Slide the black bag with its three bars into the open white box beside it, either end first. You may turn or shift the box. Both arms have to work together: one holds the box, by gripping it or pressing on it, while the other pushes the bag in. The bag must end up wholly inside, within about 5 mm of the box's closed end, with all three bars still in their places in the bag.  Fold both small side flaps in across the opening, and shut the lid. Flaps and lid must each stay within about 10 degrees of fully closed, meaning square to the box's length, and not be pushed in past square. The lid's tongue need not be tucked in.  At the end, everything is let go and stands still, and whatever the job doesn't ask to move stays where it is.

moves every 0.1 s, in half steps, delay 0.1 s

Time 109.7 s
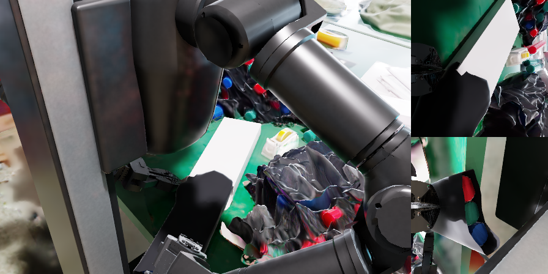C535 R488669389498567574411464530000e557584330 L486675449579553531537501407001e378593470

R505520495 L501500502
R508522494 L501500502
R511522490495500497500 L503498505
R511522488495500495500 L504498507
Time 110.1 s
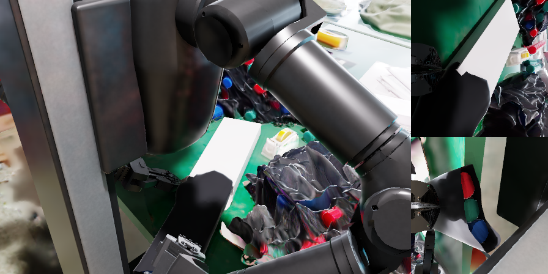C535 R487669390497566575412463529000e557585331 L486675449579553532537501407001e378593470

R511522488495500495500 L504500509
R511522488493500494500 L505500512
R513522489493500494500 L506500516
R511520488493500494500 L508500518
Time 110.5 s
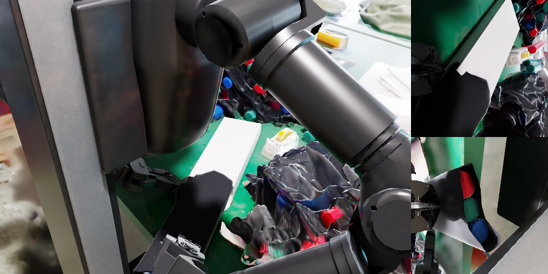C535 R487669390498566575412463529000e557585331 L486675449579553531536501407001e378593471

R512520486493500494500 L507500520
R514522487493500494500 L509500523
R513522489493500496500 L510500527
R511520488493500496500 L511500530
